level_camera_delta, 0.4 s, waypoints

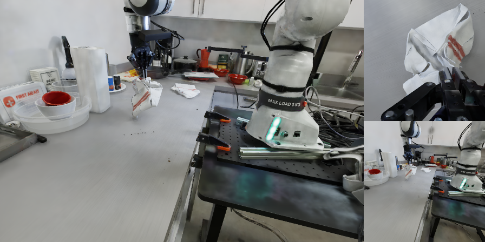R -151 177 756, 7 100 6, -62 9 -78, 9. Camera 373, 3 45 89, 100 -7 0

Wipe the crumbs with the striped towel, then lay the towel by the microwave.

R511491432502497500491
